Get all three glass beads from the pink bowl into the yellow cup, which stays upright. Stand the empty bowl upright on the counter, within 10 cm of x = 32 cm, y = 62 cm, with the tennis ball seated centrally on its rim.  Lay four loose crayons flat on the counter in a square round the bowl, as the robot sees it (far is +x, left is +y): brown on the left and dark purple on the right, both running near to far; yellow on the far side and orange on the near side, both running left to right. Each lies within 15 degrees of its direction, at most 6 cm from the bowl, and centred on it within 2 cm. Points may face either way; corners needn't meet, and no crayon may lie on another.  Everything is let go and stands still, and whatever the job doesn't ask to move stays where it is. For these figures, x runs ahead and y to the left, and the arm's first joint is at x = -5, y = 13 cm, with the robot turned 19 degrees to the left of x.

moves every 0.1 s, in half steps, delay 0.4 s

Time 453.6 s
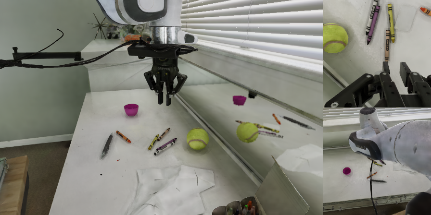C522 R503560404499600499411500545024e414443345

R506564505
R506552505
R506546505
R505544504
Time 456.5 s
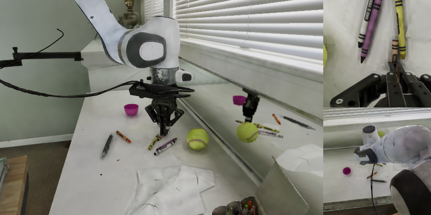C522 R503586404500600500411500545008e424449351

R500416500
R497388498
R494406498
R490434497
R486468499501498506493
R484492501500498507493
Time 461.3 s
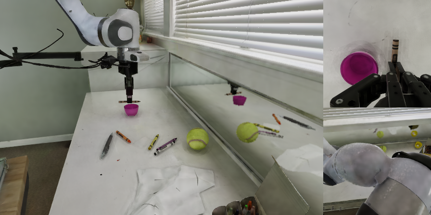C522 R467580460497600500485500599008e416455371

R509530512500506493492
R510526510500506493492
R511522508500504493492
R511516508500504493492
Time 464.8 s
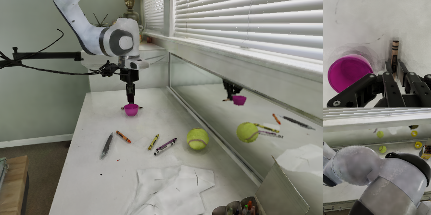C522 R468586461500600500489500599017e417458374

R537388433500474497500
R548412409498472499500
R549440400498472499500
R545468402498474499500
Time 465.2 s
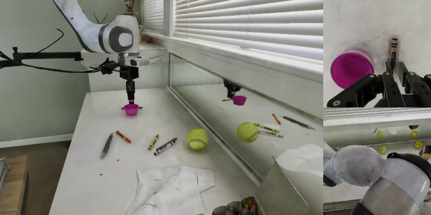C522 R469580461501600501485499599017e415455371

R526488427497480500500
R527492433500480500500
R533492435501478498500
R542488427502476497500
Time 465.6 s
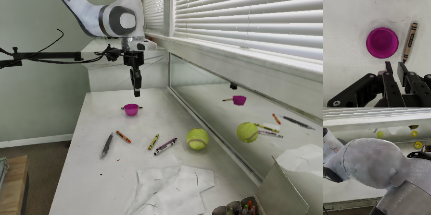C522 R478567448503600501472500596017e413448362

R538490441504482498500
R541488438504482498500
R542486437504482498500
R547486433505478496500
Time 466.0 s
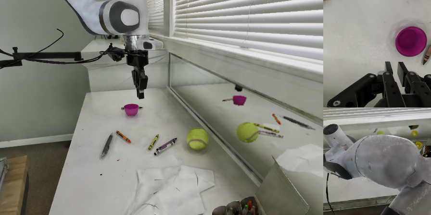C522 R482566438503600500461501592017e412445357

R539488447504484498500
R539488444507484498500
R541486441507482498500
R546486435507478498500
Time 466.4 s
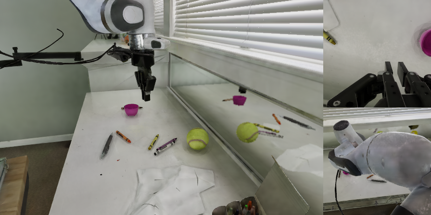C522 R488565427504600500452502588017e411444353

R538488449507484500500
R539486447507484500500
R542486447508482499500
R546486442508480499500
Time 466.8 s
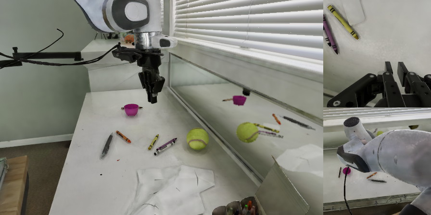C522 R495563417505600500443503582017e410442349

R539488451508484499500
R537488457508486499500
R532490467508488499500
R530490473508488499500
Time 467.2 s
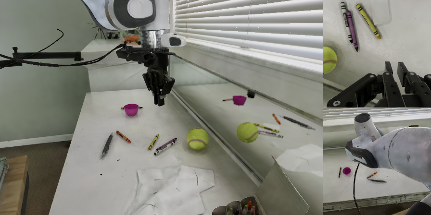C522 R500561407505600501436502576017e410441345

R527492477508490499500
R523494482507492500500
R521494488507494500500
R519494491507496500500
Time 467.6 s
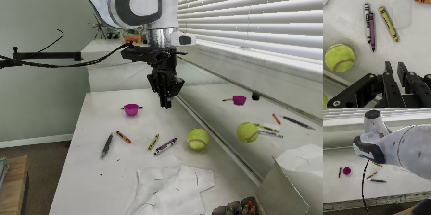C522 R505560399505600502430502571017e410441343

R518494493507496500500
R519494491506496499500
R519494491506498499500
R517494498506498499500
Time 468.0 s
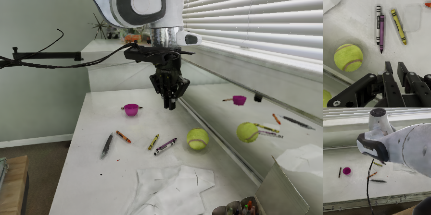C522 R507559395505600503427502568017e410440342

R514494501507500500500
R511496506507500500500
R511496508507502500500
R511496508506502499500
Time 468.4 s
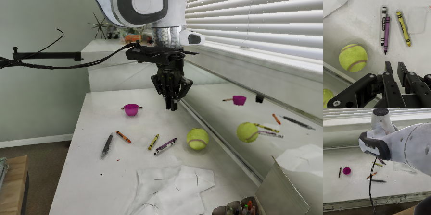C522 R508559393506600503425502566017e410440342

R511496508506502499500
R510496507
R510498507
R506498505
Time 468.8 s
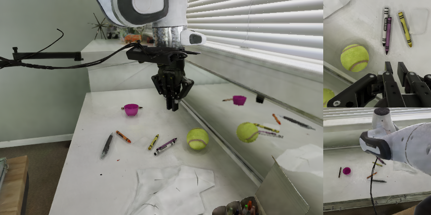C522 R509559392505600504425501566017e410440341

R505500506
R504500505
R502502504
R500502503
